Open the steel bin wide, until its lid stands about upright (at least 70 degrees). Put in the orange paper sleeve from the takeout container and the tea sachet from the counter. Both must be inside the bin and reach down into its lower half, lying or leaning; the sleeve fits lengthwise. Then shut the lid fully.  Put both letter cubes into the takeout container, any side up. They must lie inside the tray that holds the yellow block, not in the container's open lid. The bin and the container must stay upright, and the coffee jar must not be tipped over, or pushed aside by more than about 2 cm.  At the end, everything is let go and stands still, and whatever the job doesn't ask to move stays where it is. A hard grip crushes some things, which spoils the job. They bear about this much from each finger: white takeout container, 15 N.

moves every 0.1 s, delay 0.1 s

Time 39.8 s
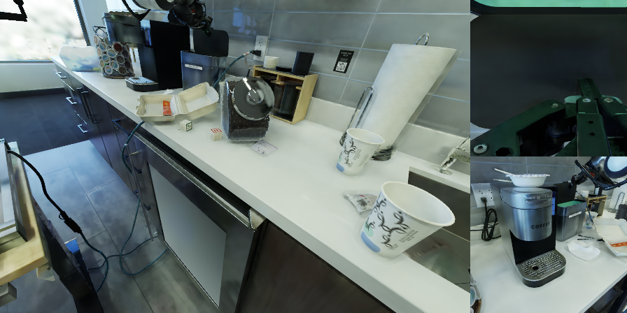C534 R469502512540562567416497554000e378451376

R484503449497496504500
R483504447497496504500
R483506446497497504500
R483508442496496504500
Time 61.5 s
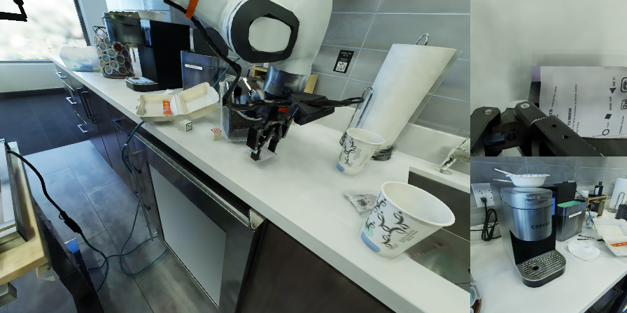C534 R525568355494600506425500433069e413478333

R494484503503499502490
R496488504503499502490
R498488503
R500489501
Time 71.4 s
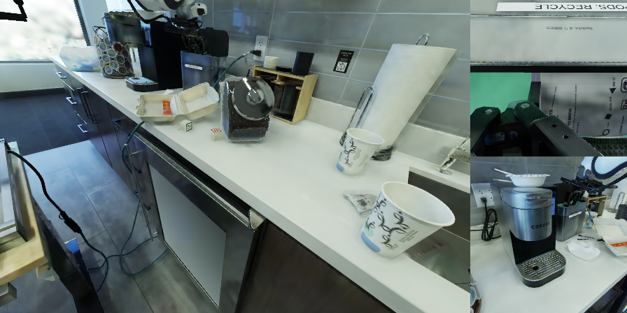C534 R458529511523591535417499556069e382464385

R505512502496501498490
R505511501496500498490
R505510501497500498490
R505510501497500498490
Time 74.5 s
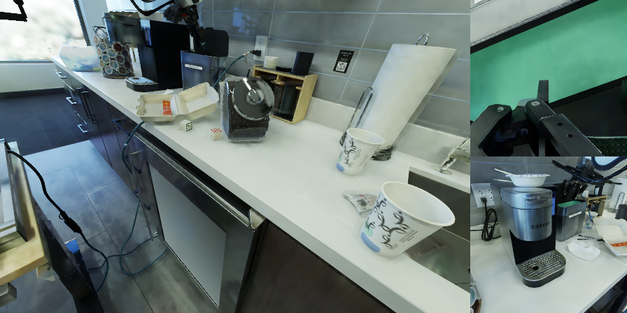C534 R460517512532588536448484584054e378461386

R482490461510523513500
R482494457510523513500
R483500450509523514500
R483504445508523515500
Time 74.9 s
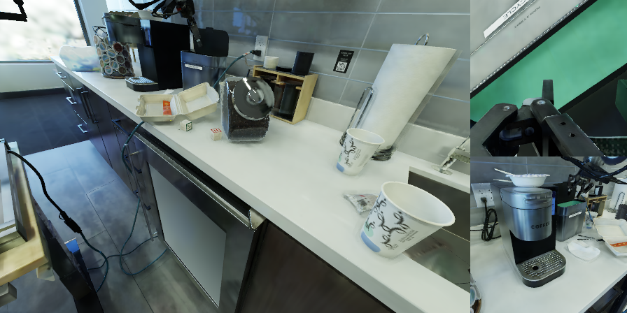C534 R458513506531587537471471591052e375452380

R484510440507523516500
R484513438507522516500
R485511450505516512500
R485513450505515511500
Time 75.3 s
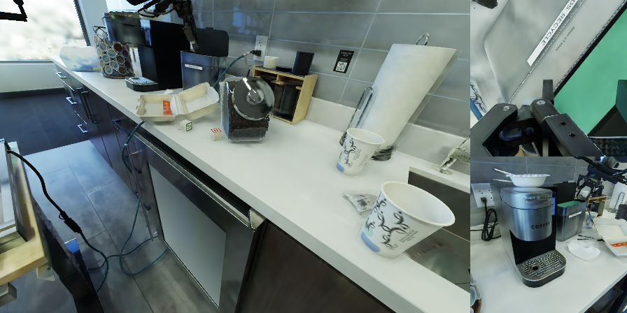C534 R456514495527589537494464593052e371445373

R484514450505516512500
R485514454504514511500
R487516450504514511500
R488517448503515511500
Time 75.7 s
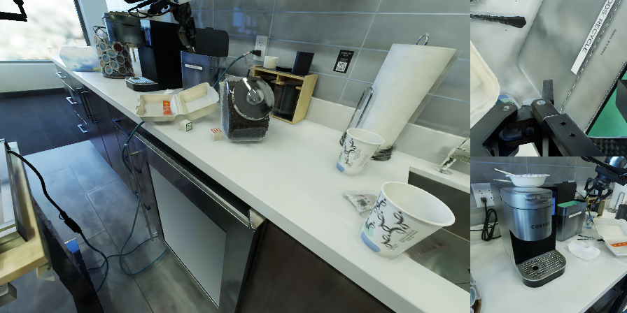C534 R455519482522591536513461591052e368440366

R488517450503515511500
R488518448503515511500
R487518447503516512500
R487518448503515511500
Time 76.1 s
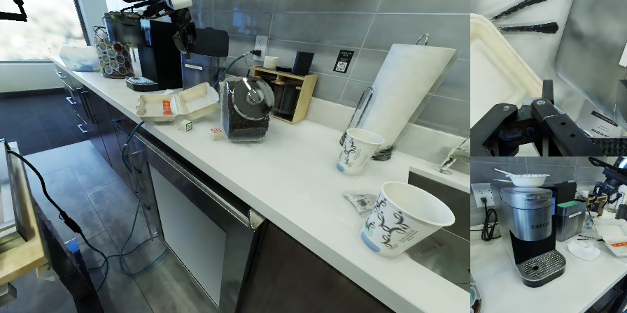C534 R454524470517592534530462587052e366437361

R487518447503516511500
R487518446503516511500
R487518448502516511500
R487518447502516511500
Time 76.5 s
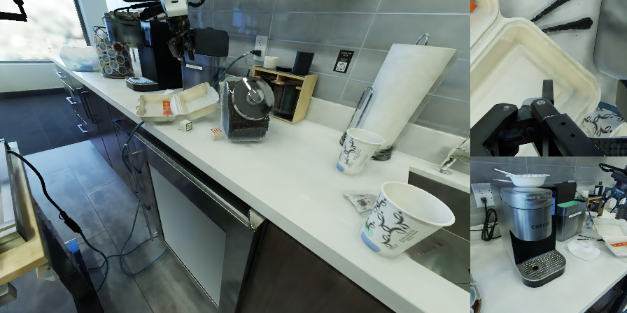C534 R454529457511594533547465581052e364434357

R486518446501516511500
R486517447501516511500
R485517446501516512500
R484517446501516512500
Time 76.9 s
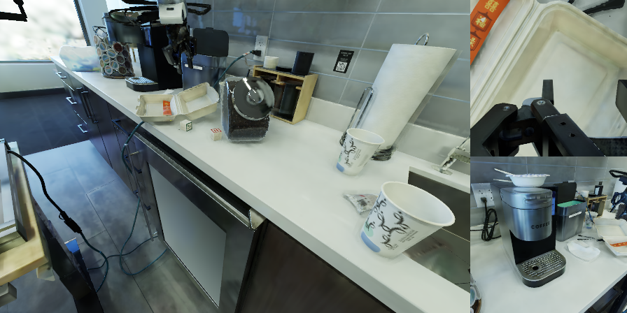C534 R454535444507594533561470573052e362433353

R483516447500516512500
R483516446500516512500
R482516447500517512500
R483516448500516512500
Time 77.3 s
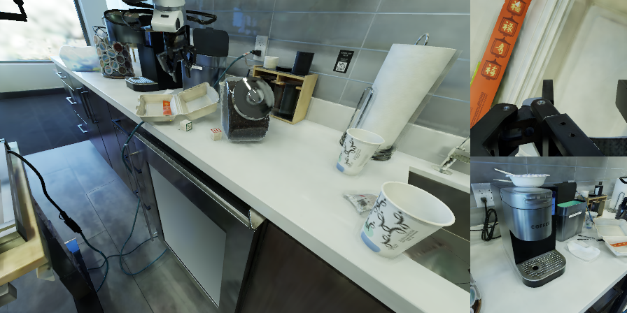C534 R453541431502595531574478563052e361431350

R483516448500517512500
R483516448500517511500
R483514451500516511500
R483510463500512508500
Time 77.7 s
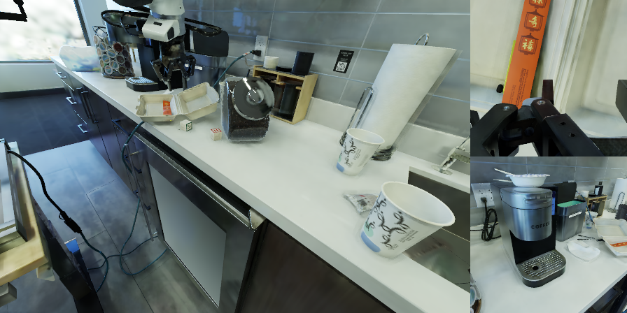C534 R452545418497595530584486552052e360431347

R483507469500510507500
R483506474500510506500
R483506475501509506500
R484505476501508506500
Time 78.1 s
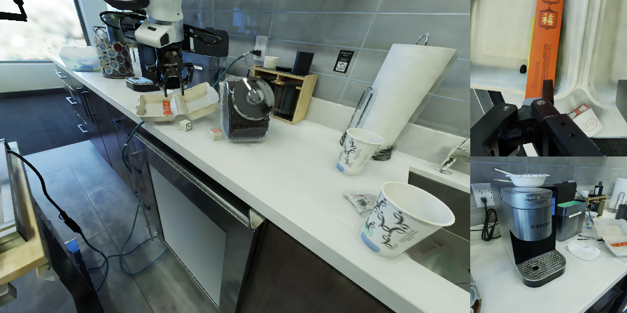C534 R451549408494596529590493543052e360430345

R485504478501507505500
R486503482501507505500
R486502484501506504500
R486502486501506504500
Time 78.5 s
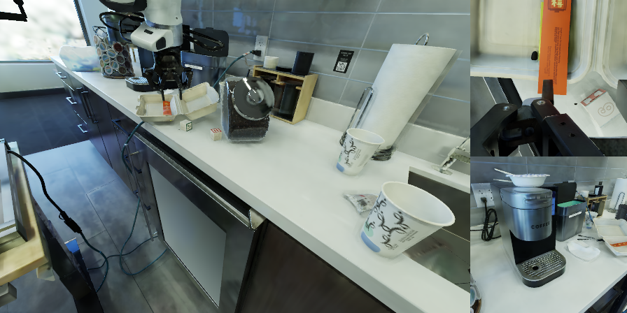C534 R451551404492596528592497538052e360430344

R486502486501505504500
R486501486501505504500
R486500488502504503500
R487500491502503502500
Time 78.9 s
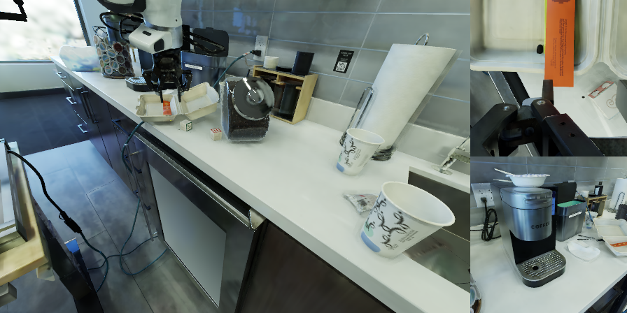C534 R450552401490596528594499535052e360430344

R486499493502503502500
R486499494502502501500
R487498495502502501500
R487498495502502501500
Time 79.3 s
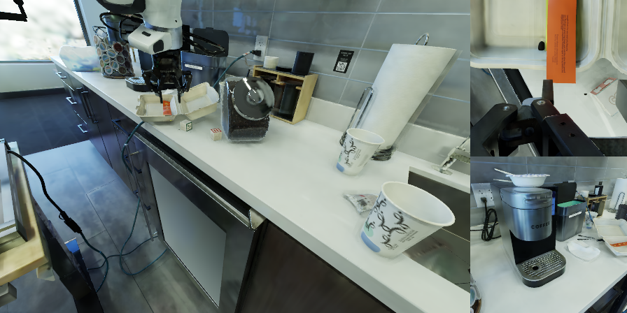C534 R450552400490596528594499535052e360430344

R489498495
R492498496
R495499498
hold
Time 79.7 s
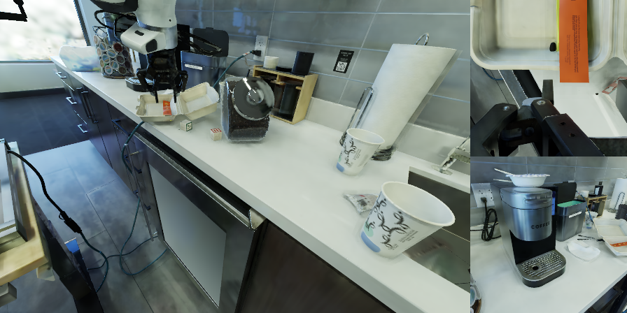C534 R447552399490595530595500532052e358429342

R501501502
R503502503
R504502502
R504502501
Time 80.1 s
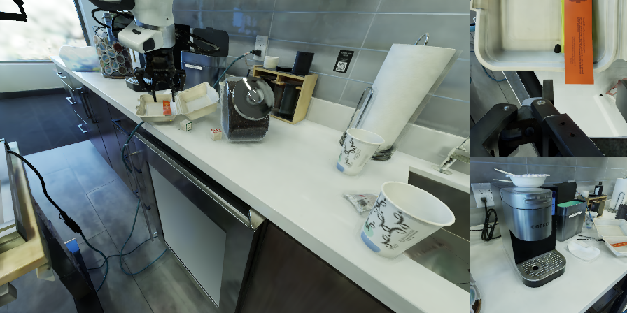C534 R446551399490595530595500533052e356429342

R504502501
R504502501
R503502501
R503502501
